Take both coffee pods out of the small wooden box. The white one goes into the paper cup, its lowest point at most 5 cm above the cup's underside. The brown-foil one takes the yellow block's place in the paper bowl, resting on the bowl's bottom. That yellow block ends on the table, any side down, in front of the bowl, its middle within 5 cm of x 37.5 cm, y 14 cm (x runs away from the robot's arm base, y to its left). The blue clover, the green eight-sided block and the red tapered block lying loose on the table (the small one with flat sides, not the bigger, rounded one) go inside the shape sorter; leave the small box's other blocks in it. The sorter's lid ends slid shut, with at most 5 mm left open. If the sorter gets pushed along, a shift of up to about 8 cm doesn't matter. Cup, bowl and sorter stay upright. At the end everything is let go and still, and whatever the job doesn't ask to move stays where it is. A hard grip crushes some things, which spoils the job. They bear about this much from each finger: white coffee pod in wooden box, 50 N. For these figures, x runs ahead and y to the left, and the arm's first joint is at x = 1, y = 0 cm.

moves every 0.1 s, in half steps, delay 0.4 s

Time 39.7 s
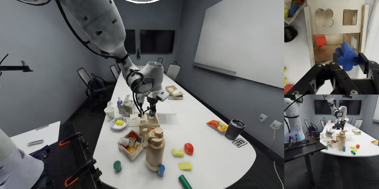C527 R518601376501597523496477597043e444464308

hold
hold
hold
hold
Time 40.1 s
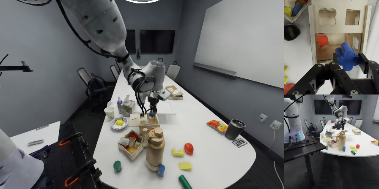C527 R518601375500598522494478597043e445464308

hold
hold
R503520504489500499490
R504540509479500498490
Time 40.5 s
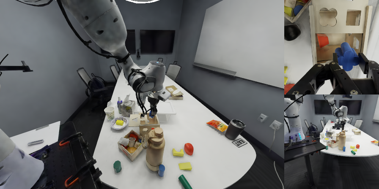C527 R518601375500598521494479597043e445465309

R504560513483502498490
R503572521489504499490
R504578518496504500490
R510578512
R514572512502506496490
R513562513502506496490
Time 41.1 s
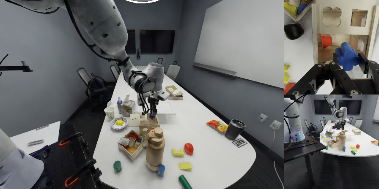C527 R517607376500599513491487599043e446468313

R512552515503506495490
R511534514503506495490
R512526513503506495490
R510522512502506496490
